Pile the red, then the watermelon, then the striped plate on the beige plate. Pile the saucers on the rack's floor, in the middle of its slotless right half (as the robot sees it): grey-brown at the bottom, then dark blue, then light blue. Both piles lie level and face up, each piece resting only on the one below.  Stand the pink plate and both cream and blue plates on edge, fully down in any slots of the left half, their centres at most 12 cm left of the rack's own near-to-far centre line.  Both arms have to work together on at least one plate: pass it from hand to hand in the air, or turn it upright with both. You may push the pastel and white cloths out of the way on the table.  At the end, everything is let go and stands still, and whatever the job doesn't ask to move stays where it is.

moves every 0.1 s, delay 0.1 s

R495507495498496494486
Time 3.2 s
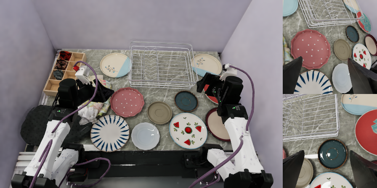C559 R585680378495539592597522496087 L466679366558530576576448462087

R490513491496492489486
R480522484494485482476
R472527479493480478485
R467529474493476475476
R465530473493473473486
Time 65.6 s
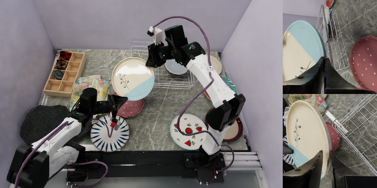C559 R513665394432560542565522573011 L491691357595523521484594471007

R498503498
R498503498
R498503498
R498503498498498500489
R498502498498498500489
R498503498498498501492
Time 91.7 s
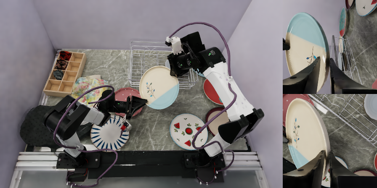C559 R541667382462578550581503558012 L514698357600504492496600498028

L498512497497501502512
L496515496496501502518
L495518494495501502511
L490520490495501503507
L485523486494500503500
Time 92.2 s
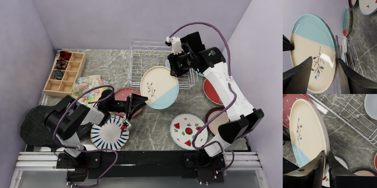C559 R541667382462578550581503558010 L514697357600503492497600501050

L479520481493500504500
R496499499 L474518477491500504500
R495499500 L465509480487496506500
R495499500 L458505486482492509500
R495499500 L448506500476483510500
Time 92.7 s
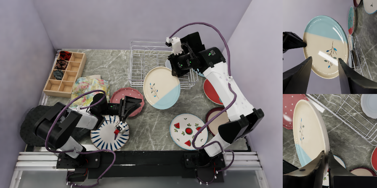C559 R542668382465579550582499558009 L505690352600499494501600508050

R495498500 L441515511471477511500
R495498500 L438529522466471510500
R496498500 L438537529464469509500
R497498501 L439534531465467506500
R498498501 L438526533468466503500
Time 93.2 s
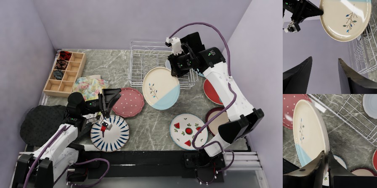C559 R541668382463579549581501558009 L480674358596500530498600508050

R499498502 L440521530471467501500
L441521527472468500500
L448522522474472498500
L454521518476476497500
L464523515478481496500
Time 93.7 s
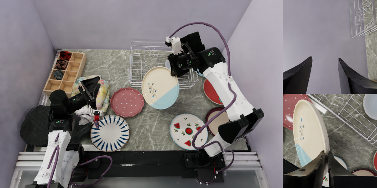C559 R541667382463578550581502558009 L459665366578503562495600502050

L471522513480485496500
L482525510482490495500
L488529508482493495500
L493533506482496495500
L494533506482496495500
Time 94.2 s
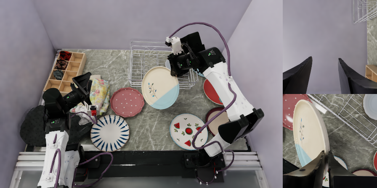C559 R541667382463578550581502558009 L454662367572504570495600500050

L494532506483496495500
L494531506483497495500
L495529506484497495500
L496525505487498496500
L498518503491499497500
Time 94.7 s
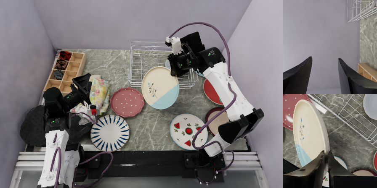C559 R541667382463578550581502558009 L452668369570509571498599488050

L500510500495500499500
L501506499
L501503499
hold
hold
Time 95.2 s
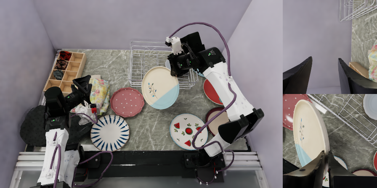C559 R541667382463578550581502558009 L452670369569512571500599483050

hold
R502496498500497497491
R504491496500495494491
R505488498503491490491
R505488500505488488491
R505492500506484484491
R504495501507482482491
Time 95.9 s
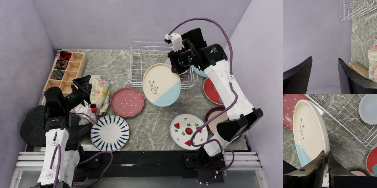C559 R541662383462577551576494565009 L452670369569512571500599483050

R503494503509480481491
R502492504511479481491
R501488506513479481491
R500486508515479482491
R499484511516479483491
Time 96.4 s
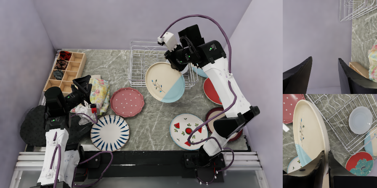C559 R539657386462576553556473579009 L452670369569512571500599483050

R498483512517479483491
R496479516519480485491
R493476518521480486491
R490474521523480488491
R486470526525480490491
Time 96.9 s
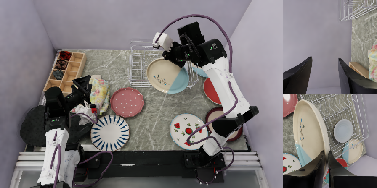C559 R538651389459571556532453583009 L452671369569512571500599483050

R481469532527479492491
R477467537528478494491
R473473544528479496491
R472478551528480498491
R473488554525483502491
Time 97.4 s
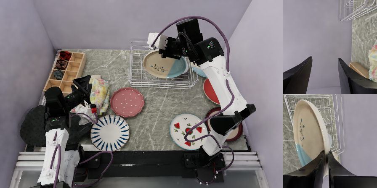C559 R529646399448561560509434575009 L452670369569512571500599484050

R477497556520487504491
R483506551514492506491
R486510545510495507491
R492512534508497505491
R497511526506498502491
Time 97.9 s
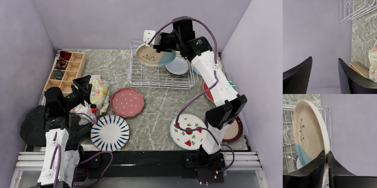C559 R523653415438553559506429570009 L452670369569512571500599484050

R500502518507499501491
R500495514507500501491
R501491511508500501491
R501490510507500501491
R501490510507500501491
